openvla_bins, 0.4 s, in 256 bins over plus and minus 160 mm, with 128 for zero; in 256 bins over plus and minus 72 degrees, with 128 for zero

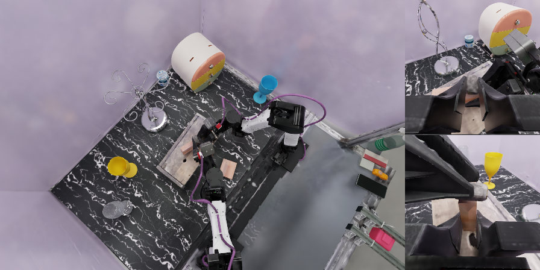R -35 42 915, -83 50 -25, -55 -80 23, 21. L -26 19 845, -38 -89 24, 92 -36 13, 22. Camera 1056, 1 -28 -96

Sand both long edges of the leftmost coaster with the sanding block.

128 128 129 128 129 128 0 103 145 123 128 120 105 0
